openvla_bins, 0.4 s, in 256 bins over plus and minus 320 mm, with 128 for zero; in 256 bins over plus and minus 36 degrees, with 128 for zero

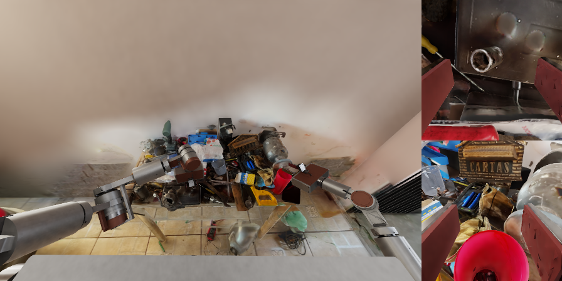R 420 146 781, -46 -24 86, 84 -43 33, 45. L -114 264 857, 1 73 68, -97 16 -17, 61. Base. Camera 881, -1 -73 -68

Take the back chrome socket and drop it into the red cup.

128 128 128 128 128 128 140 127 127 129 129 161 159 188 128 128 128
